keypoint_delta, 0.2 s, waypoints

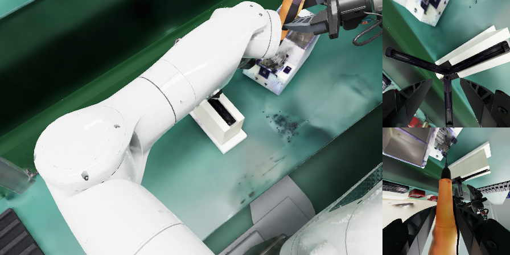R 203 585 501, -86 51 8, -9 1 -100, 35. L 26 699 427, -22 94 28, 4 29 -96, 69. Camera 860, 0 92 39, 100 0 0

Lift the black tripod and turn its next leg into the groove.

R500500500497500466503499535 L500510502497493521499507478
